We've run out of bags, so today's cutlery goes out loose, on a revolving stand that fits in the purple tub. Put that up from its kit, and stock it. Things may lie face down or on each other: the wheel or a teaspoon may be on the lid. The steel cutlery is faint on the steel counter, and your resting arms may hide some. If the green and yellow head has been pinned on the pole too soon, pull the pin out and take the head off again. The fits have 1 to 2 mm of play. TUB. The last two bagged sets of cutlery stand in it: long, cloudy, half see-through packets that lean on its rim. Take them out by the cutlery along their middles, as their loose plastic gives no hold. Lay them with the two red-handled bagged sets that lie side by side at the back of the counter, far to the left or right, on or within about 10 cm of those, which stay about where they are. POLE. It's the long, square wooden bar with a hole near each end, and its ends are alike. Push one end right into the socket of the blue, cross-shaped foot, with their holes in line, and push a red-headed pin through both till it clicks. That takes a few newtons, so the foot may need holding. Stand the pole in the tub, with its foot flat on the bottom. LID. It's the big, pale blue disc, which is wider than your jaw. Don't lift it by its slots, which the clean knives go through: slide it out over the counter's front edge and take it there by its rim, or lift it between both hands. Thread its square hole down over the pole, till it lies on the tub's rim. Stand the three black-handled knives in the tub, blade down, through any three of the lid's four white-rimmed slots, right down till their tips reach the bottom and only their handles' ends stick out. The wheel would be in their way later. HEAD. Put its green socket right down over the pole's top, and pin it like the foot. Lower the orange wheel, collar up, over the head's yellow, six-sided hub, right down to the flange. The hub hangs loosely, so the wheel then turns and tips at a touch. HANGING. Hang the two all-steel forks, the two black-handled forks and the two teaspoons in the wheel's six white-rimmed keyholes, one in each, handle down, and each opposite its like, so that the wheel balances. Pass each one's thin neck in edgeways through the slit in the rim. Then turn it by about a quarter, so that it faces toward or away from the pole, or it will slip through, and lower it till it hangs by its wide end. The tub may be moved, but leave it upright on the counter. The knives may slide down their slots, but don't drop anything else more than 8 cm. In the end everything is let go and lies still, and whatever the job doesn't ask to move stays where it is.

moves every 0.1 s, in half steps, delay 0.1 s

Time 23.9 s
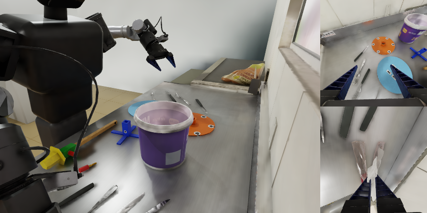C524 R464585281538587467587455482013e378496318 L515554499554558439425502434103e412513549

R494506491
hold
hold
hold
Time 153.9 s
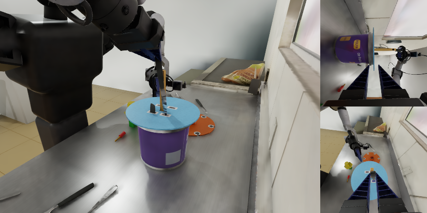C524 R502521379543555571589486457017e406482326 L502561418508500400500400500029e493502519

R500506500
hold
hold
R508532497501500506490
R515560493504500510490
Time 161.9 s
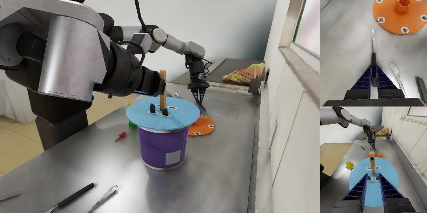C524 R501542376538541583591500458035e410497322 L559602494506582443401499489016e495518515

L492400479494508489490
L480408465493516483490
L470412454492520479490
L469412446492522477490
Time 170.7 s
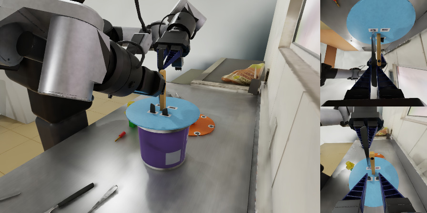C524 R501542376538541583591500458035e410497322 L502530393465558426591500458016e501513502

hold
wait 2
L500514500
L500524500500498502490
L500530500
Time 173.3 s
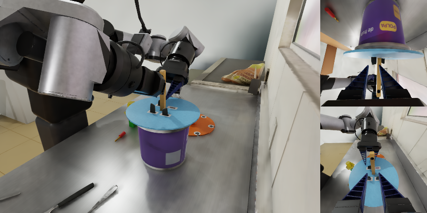C524 R501542376538541583591500458035e409497322 L503554393464558427591505459034e499529503

hold
hold
L506456511
L512412522
L513434514
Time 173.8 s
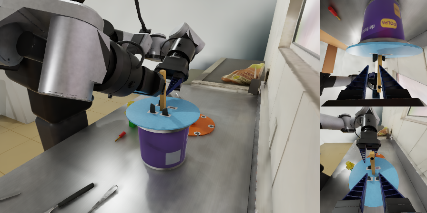C524 R501542376538541583591500458035e409497322 L503548395463558427591505458034e499527503

L505484503
L500504500
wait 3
L501502504503498504500e500500502
L504504511506492511500e498496511
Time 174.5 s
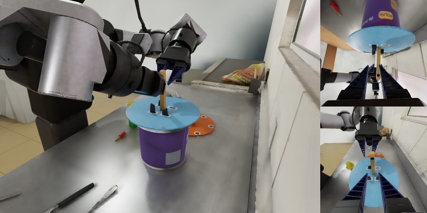C524 R501542376538541583591500458035e409497322 L504543396464558427591505459034e500523504

L508506521510486521500e495492521
L511510531513478530500e491488530
L515512540517470540500e488484538
L516512546520466545500e485480543
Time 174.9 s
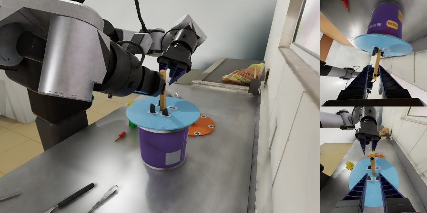C524 R501542376538541583591500458035e409497322 L506544401462557427593525472034e499521508

L517512552522464549500e483476543
L520512556523460555500e479472546
L522512555524456557500e475468547
L524510557524454557500e473466545
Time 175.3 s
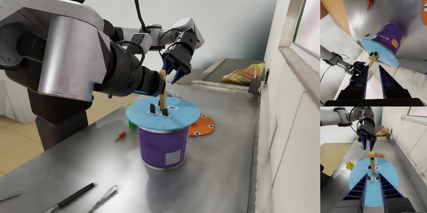C524 R501542376538541583591500458035e409497322 L509545411462554425578562505034e495516517

L524506557524454557500e473464543
L523506555522454555500e472464537
L523504551519456552500e471466535
L522504547516460548500e474468529
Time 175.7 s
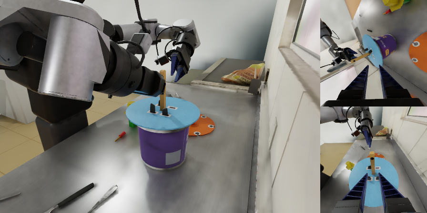C524 R501542376538541583591500458035e409497322 L515546423466551421537584538034e489508526

L521500541513464540500e475470522
L518502535510470533500e479476520
L512502524506478525500e484482513
L507502515505486515500e491488508
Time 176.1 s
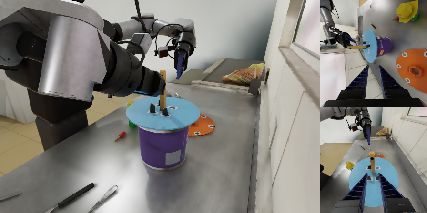C524 R501542376538541583591500458035e409497322 L519546430472549417501586550034e485503530

L503500506503494504500e494494503
hold
hold
hold
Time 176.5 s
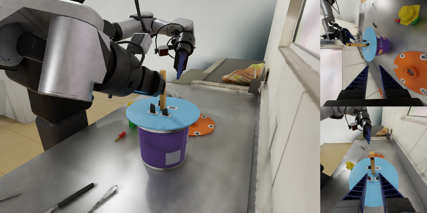C524 R501542376538541583591500458035e409497322 L519546432474549417496585552034e484502531

hold
L492516503502498510500e502506500
L473562509508492537500e506524497
L442616516516486570500e511546496
L411650525522480592500e510562496
L386660533528476603500e502572500
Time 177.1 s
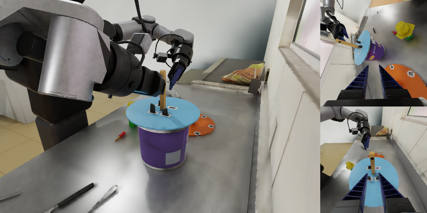C524 R501542376538541583591500458035e409497322 L511562434463544418461573556034e485508530

L370650536532478606500e496574499
L370622534530482596500e492568499
L389588529525486575500e490554502
L428550520516492546500e490532502
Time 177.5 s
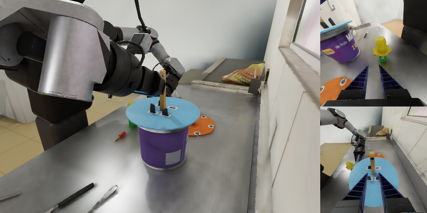C524 R501542376538541583591500458035e409497322 L485590440449529419419514557034e484522530

L473518509505496517500e496512501
hold
hold
hold
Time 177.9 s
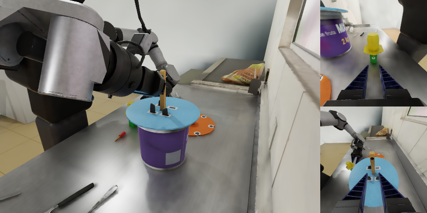C524 R501542376538541583591500458035e409497322 L479594442447525419416500555034e483525530

hold
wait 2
L494504489500500500516
L488506480500500500516
L480504475500502502509
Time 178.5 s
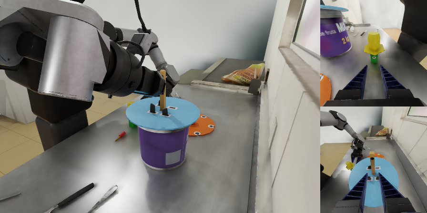C524 R501542376538541583591500458035e409497322 L479595441448526419416500554045e484526530

L484504480
L484504480
L484506478
L483504481
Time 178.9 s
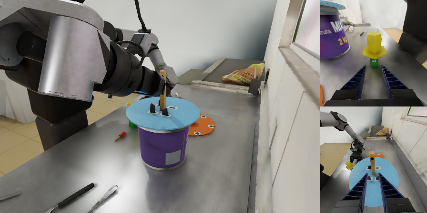C524 R501542376538541583591500458035e409497322 L476596437447526419416500554049e484528529

L485504482
L485504482
L484504480
L487504482
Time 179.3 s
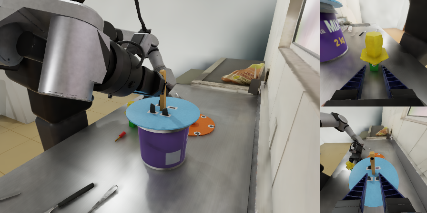C524 R501542376538541583591500458035e409497322 L473598433447526419416500554049e484529528

L490500490500500500460
L495498497500500500460
L498498500500500500465
L498500500500500500475
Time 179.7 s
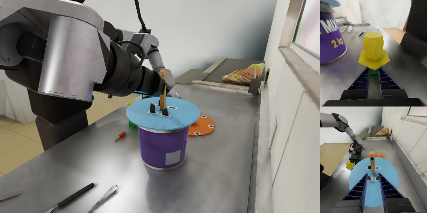C524 R501542376538541583591500458035e409497322 L472598431447526419416500554026e484530528

L498500500500500500475
L498500500500500500475
L500458500
L500416500
L501394494
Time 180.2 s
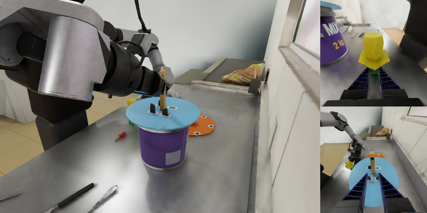C524 R501542376538541583591500458035e409497322 L472593431448526419416499554026e484526529

L501396492496502499490
L508400485493502495490
L513402480493502495490
L518402475493502493490
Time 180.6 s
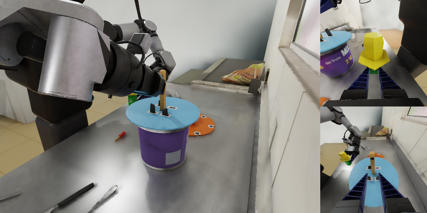C524 R501542376538541583591500458035e409497322 L474572429448525418416502554026e483512533

L520402474492504491490
L518402475492504491490
L520402474492502491490
L520402474493502493490
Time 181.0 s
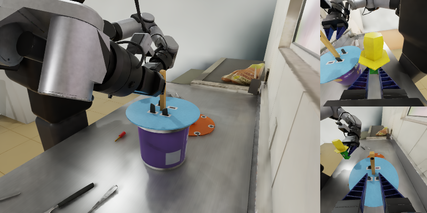C524 R501542376538541583591500458035e409497322 L478551424448524418417509555026e482503533

L520402474491502493490
L522402474490500491490
L522402476492500491490
L522402476492502491490
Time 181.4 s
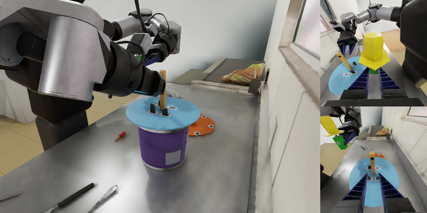C524 R501542376538541583591500458035e409497322 L482531419449522417418515555026e482498531

L522402474492502491490
L513442484495500493490
L503480495
hold
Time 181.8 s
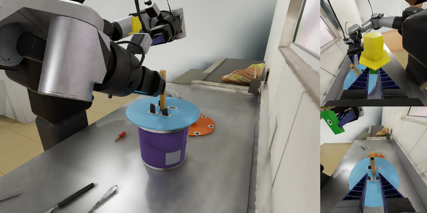C524 R501542376538541583591500458035e409497322 L486516415449521416419521554026e484497529

hold
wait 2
L512500488500498502490e512510490
L544500458502494510490e537526465
L573502419505490515490e563538430
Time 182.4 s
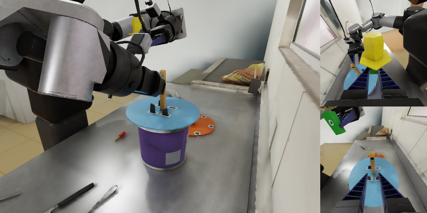C524 R501542376538541583591500458035e409497322 L488517413450521416418519554026e486498526

L580510385511486516490e572536399
L567512369517488515490e565524381
L545512381518490511490e548508386
L525508419511494506490e525498423
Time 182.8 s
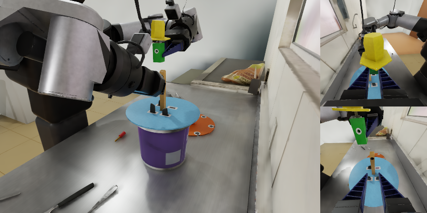C524 R501542376538541583591500458035e409497322 L502520390455524414412503547026e499504508

L511502468e509496468
L505500495
hold
hold
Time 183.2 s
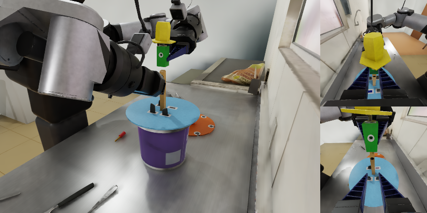C524 R501542376538541583591500458035e409497322 L504520382456525414411500546026e502504500

hold
L502502500500498498490
L500506500
L498508500
L500510500502498500490
L500510500
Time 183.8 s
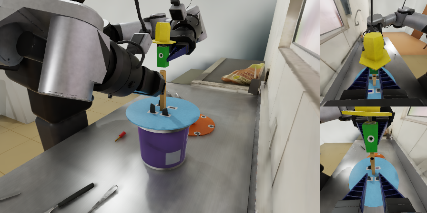C524 R501542376538541583591500458035e409497322 L504521382457526414411501545026e501504500

L498508500500498500490
L500508500
L500508502
L500506500
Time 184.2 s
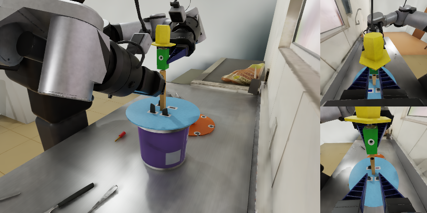C524 R501542376538541583591500458035e409497322 L504522383457526413410501544026e501504501

L500506500
L500508500
L500508500
L498508498
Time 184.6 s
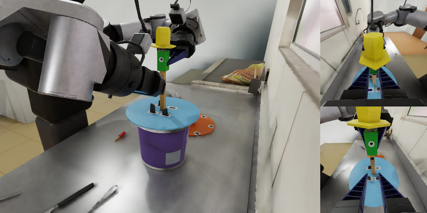C524 R501542376538541583591500458035e409497322 L504524383458526413410501544026e501505501

L498508498
L498508498
L498506498
hold
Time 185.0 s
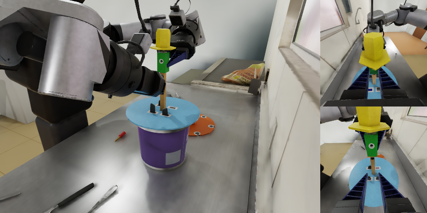C524 R501542376538541583591500458035e409497322 L504525383458526413410501544026e501506501

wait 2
L500514498
L500526500
L500520500
L498518500
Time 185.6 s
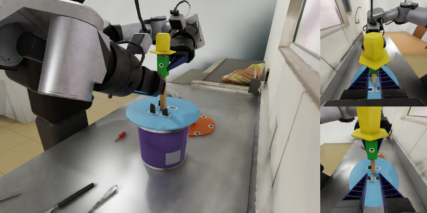C524 R501542376538541583591500458035e409497322 L504528383458526413410501544026e501507501

L500524500
L500518500
L500518500
L500522500
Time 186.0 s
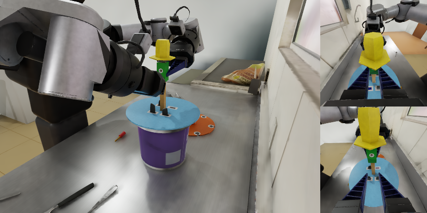C524 R501542376538541583591500458035e409497322 L504532383457526413410501544026e501509501

L500524500
L500520498
L500512500500498500520
L502504500500498500520
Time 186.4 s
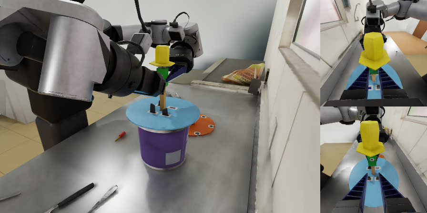C524 R501542376538541583591500458035e409497322 L504535383458526413410501544027e501511501

L500500502500500498515
hold
hold
hold
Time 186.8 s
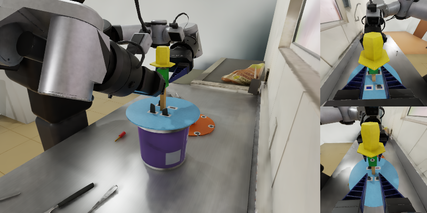C524 R501542376538541583591500458035e409497322 L504536383458526413410501544044e501510502

hold
L512482524
L524464547
L532454555
L530454556
L518472532
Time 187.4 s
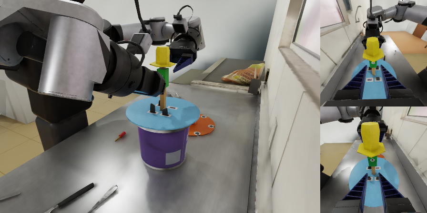C524 R501542376538541583591500458035e409497322 L508529392458526413410501544044e500507507

L507490507
hold
hold
L505520515506496499500e494500513
L516572558519488491500e476496551
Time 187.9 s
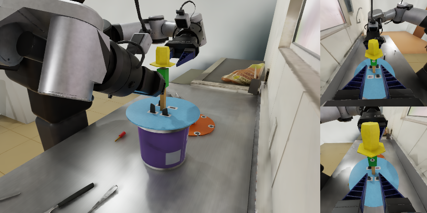C524 R501542376538541583591500458035e409497322 L510527395459527413410502543044e498506510

L520626608533480482500e454488585
L507644635541480481500e439476594
L487624628538486483500e438468577
L482578586525492490500e457474546
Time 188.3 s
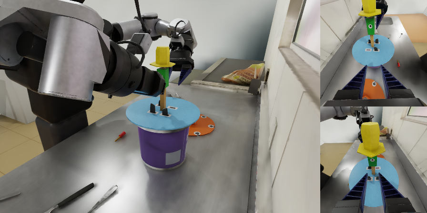C524 R501542376538541583591500458035e409497322 L513552418476552418405505531044e490503524

L488530535510498496500e483488517
L497506505
hold
hold
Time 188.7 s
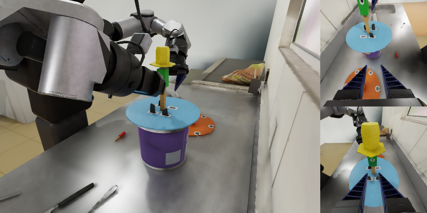C524 R501542376538541583591500458035e409497322 L512559425479559422405506530044e485501529

hold
L480532489500504502500e507516495
L424606468497516507500e522554484
L345670449492528515500e530600475
L286676445487530520500e520628472
L281624450481526519500e502622477
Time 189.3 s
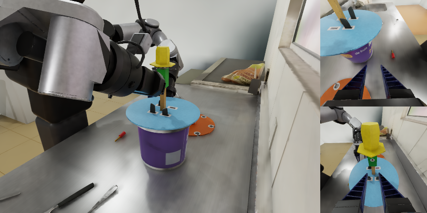C524 R501542376538541583591500458035e409497322 L497578419469555423408504540044e489511526

L343562470485516517500e494582487
L435518489493504507500e493532497
L488502498
hold
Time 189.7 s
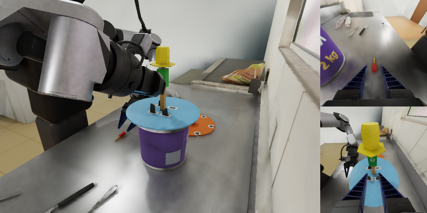C524 R501542376538541583591500458035e409497322 L465595411455544422414500551044e489529523

hold
hold
L500512502500500500491
L500522500500500502491
L500526500500500502495
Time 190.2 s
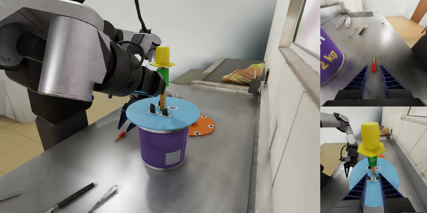C524 R501542376538541583591500458035e409497322 L465596411455544422414500550040e489529523

L500526500
L500522502
L500516502
L500512500
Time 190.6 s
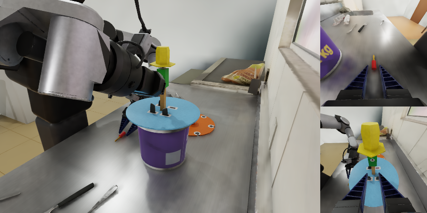C524 R501542376538541583591500458035e409497322 L465601412454543422414500550036e488533522

L500508500
L500504500500500500464
L500502500500500500464
L498500500500500500479
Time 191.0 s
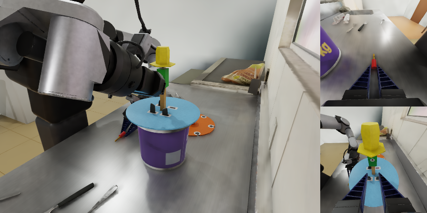C524 R501542376538541583591500458035e409497322 L465602412455543422414500550017e488534522

L498500500500500500488
L498500500500500500488
L500502500500500500488
L500472500
L500440500
L500424498
